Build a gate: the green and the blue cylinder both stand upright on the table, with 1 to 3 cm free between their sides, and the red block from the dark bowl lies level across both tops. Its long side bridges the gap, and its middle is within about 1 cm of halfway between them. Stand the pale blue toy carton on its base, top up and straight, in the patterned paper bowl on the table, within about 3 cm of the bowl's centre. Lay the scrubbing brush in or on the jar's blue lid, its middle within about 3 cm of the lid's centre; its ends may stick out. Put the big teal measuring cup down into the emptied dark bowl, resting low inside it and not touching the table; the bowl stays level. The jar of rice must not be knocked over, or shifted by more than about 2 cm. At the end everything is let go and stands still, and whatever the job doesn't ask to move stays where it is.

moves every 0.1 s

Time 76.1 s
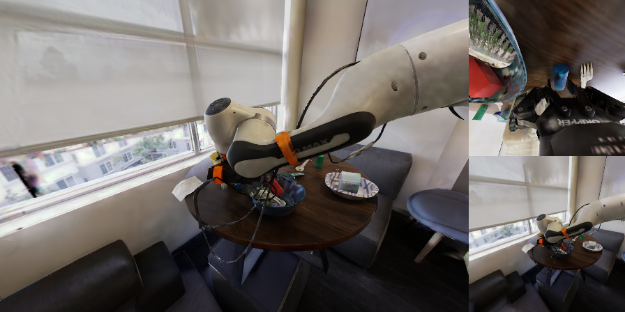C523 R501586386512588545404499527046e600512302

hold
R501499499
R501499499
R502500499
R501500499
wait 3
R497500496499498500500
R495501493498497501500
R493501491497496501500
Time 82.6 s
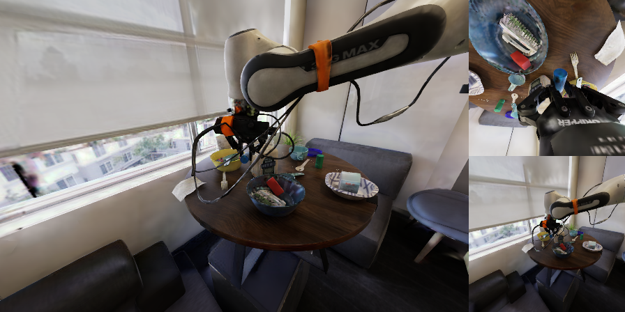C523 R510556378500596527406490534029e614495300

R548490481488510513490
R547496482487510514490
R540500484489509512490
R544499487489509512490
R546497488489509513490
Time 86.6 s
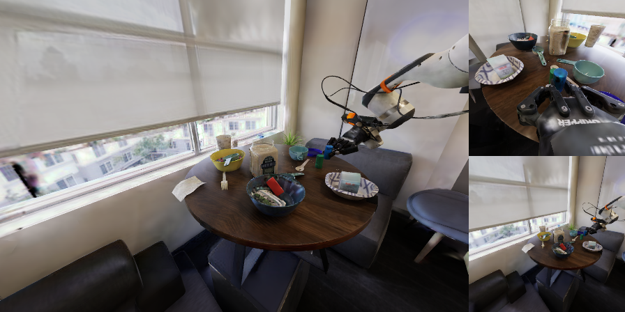C523 R601575413412542478475496597029e650489323

R502524498496501499490
R503522498496501499490
R503520498496501499490
R503520498496501498490
R503519498496502498490
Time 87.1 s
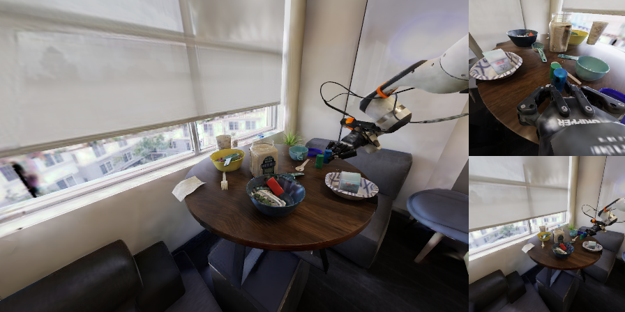C523 R600580413412542478474496597029e649491325

R503519498496502498490
R504518498496502498490
R504516498496502498490
R504513499496502498490
R503511499496502499490
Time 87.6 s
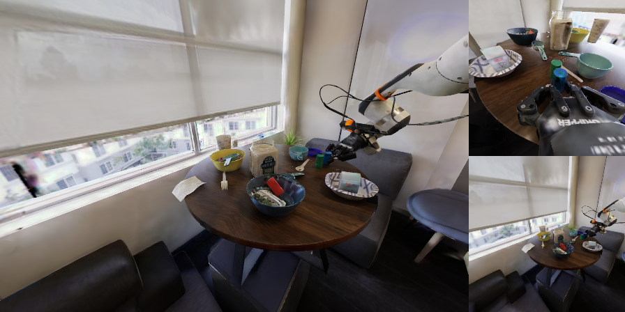C523 R600582413412542478474497597029e648492327

R503510499497502499490
R503509499497502498490
R502507499497502498490
R502506499498501498490
R502505498
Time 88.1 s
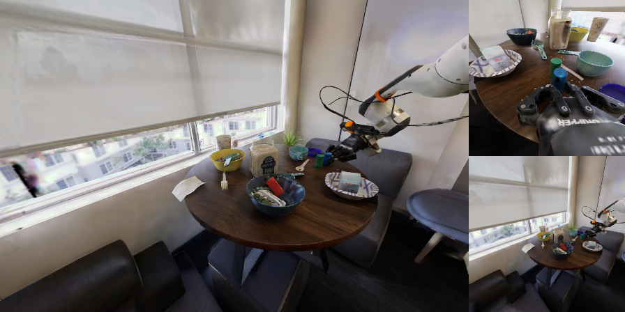C523 R601583413412541478475499597029e649492327

R502505498
R501505498
R501505498
R501505498
R502505498
R502505498
R502505498
R502505498
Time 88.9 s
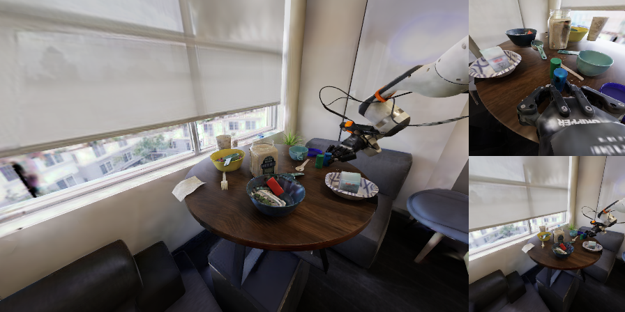C523 R601584413412541478476500597029e649492327

R501502499500500499524
R500499500500500499524
R500499500500500499524
R498495499500499500516
R502486500500499501506
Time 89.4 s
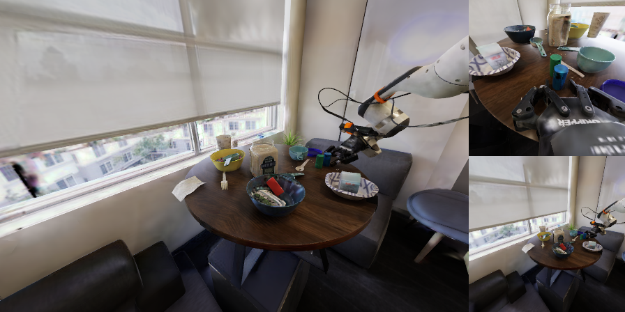C523 R601586413412543478476501597054e649492327

R507478501
R514468503
R520458505
R522442502503496501500
R521430497506492501500
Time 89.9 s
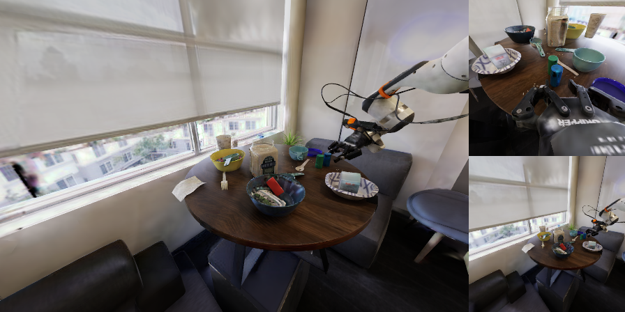C523 R607580416413545479476499597053e651491326

R508427487511487500500
R496428480514483499500
R482439471517480498500
R472450466519478498500
R464464462520477498500
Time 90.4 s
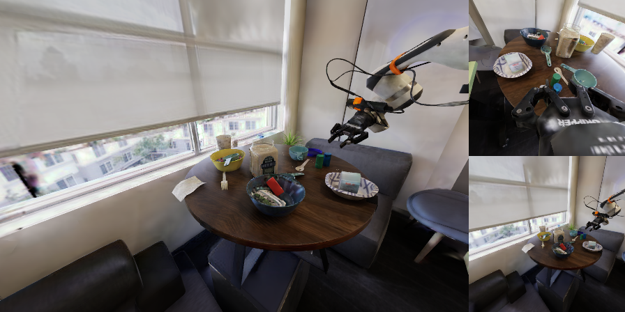C523 R605561410421554472458484589053e654485317

R462475462521478497500
R473483471516484499500
R473486469515485499500
R474488467516484500500
R478489470513486500500
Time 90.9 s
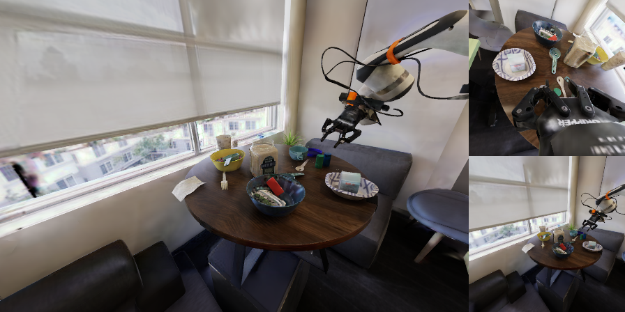C523 R593559402431565469440471574053e654481309

R473487466514485500500
R471487464516484500500
R476488468514486500500
R474488465514485500500
R472488464515483500500
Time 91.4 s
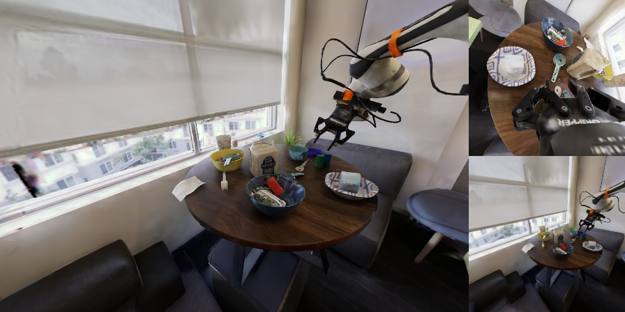C523 R583558395438572470429463560053e655478303

R479490469513486500500
R476490467514484500500
R474491465515483499500
R480492470512485500500
R477492468514484499495
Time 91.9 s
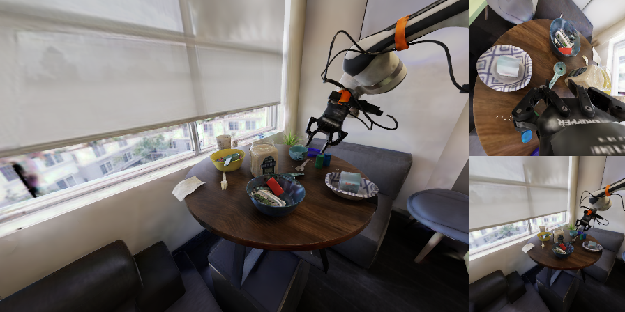C523 R571557386446580473418458539053e656476297

R475494466515483498495
R483494472512486499500
R479494469512485499500
R477495468513484499500
R480496470512486499500
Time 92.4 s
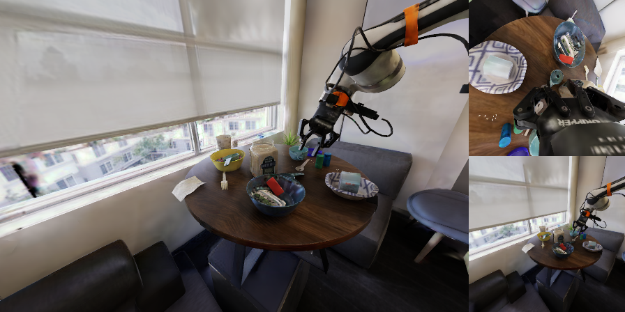C523 R560557378454587480411457516048e656475292

R476497467512485498500
R474499465512485498500
R473499465512485498500
R471501464512485498500
R471502464513484497500
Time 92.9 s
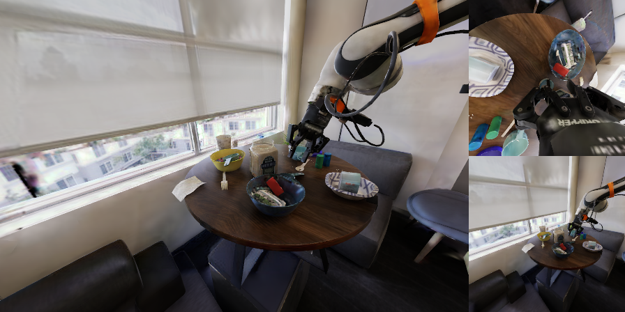C523 R547558367460591488409459493048e655475289

R475502467512485497500
R475503467512485497500
R475504469512486496500
R476505472511487496500
R478505475510489496500
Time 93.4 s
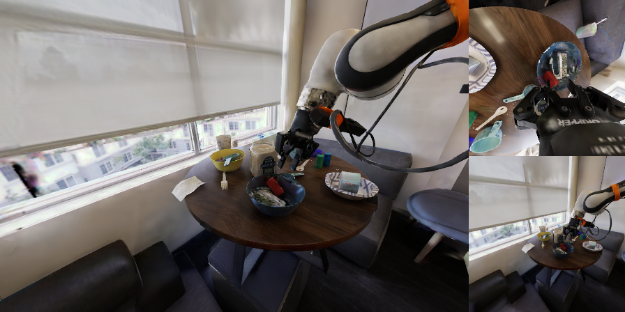C523 R535560356465594498411466470048e653475287

R481505479508491497500
R485506484507492497500
R488505488505494497500
R491504490504495497500
R495503494503497498500
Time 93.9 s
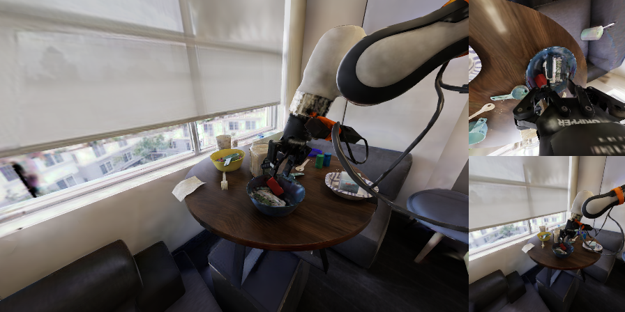C523 R529562350467594504413471460048e651475287

R496502495502497498500
R497501495502497498500
R496502494502497498500
R495502493502497498500
R494502493502497498500
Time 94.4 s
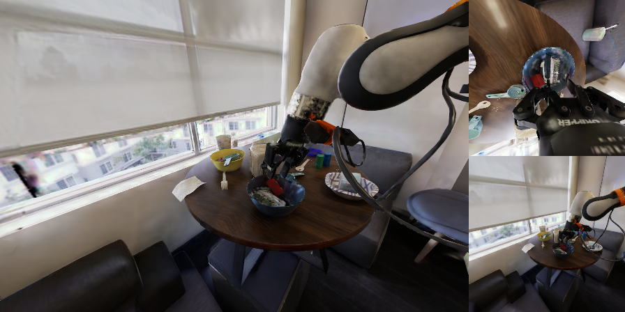C523 R527562349467594506414473456048e650475286

R497502495501498498500
R499501497
hold
hold
hold
R498511502496500498500
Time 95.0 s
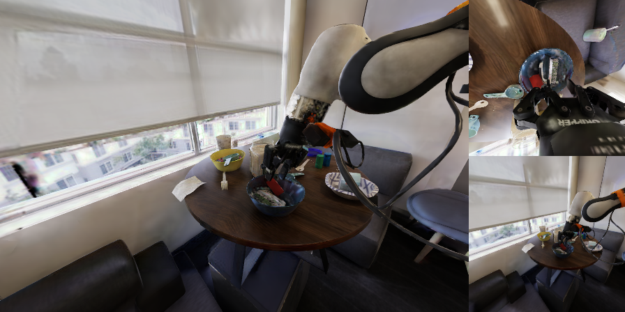C523 R526562347468594507415474454048e649475286

R495522503494501499500
R492531504492501499500
R488536504491500500500
R488526504494499501500
R488519504496498501500
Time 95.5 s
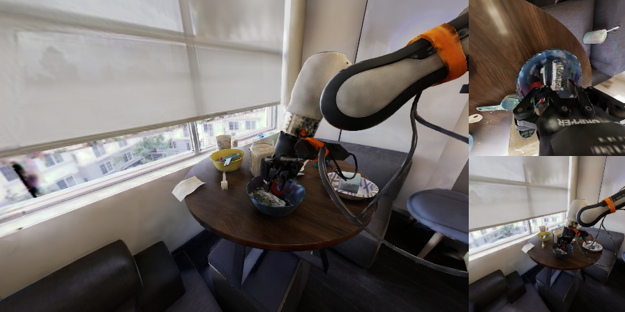C523 R524573348470595501413473458048e643477290

R489514503498498502500
R490510501498498502500
R492510501498498502500
R492510500498498502500
R491510499499498502500
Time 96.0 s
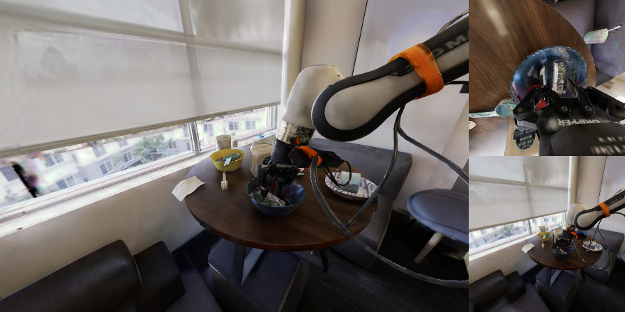C523 R522578349470595501413473458048e640479291

R491510499
R492510499499498502500
R493508499
R493508499498498502500
R493507499498498502500
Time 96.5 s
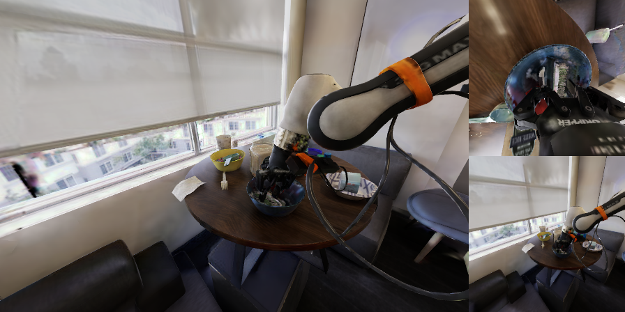C523 R521582349470595501413473458048e637480292

R493507498499498502500
R494505498
R495504499
R496502499
R497500499
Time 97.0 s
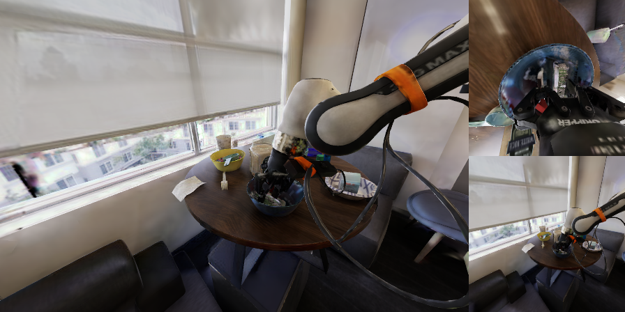C523 R520584349470595501413473458048e636480293

R497499499
R497499499
R497499499
R498499500
hold
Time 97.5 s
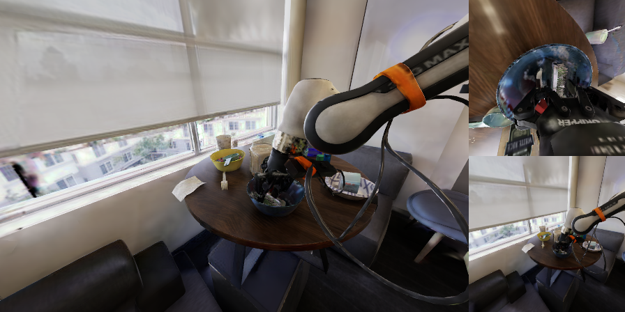C523 R519584349468595500414471457048e636480293

hold
hold
hold
hold
R501500501500500500460
